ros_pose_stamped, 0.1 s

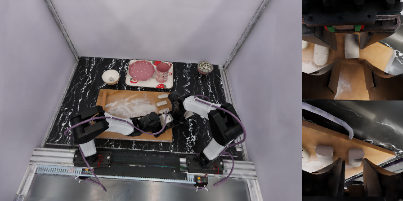R 207 -105 40, -7 13 -99, -89 -46 0, 45. L 183 -71 35, 34 -72 -61, -90 -43 0, 45. Camera -162 1 934, 51 0 -86, 4 -100 2
right_pose: {position: {x: 0.2067, y: -0.1047, z: 0.0398}, orientation: {x: -0.853, y: 0.517, z: 0.062, w: 0.038}}
right_gripper: {position: 0.0449}
left_pose: {position: {x: 0.1826, y: -0.0715, z: 0.0354}, orientation: {x: 0.759, y: -0.480, z: 0.371, w: 0.236}}
left_gripper: {position: 0.0453}

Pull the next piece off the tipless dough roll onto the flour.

right_pose: {position: {x: 0.2022, y: -0.1075, z: 0.0312}, orientation: {x: -0.851, y: 0.520, z: 0.064, w: 0.035}}
right_gripper: {position: 0.0451}
left_pose: {position: {x: 0.1878, y: -0.0811, z: 0.0388}, orientation: {x: 0.755, y: -0.465, z: 0.394, w: 0.240}}
left_gripper: {position: 0.0451}
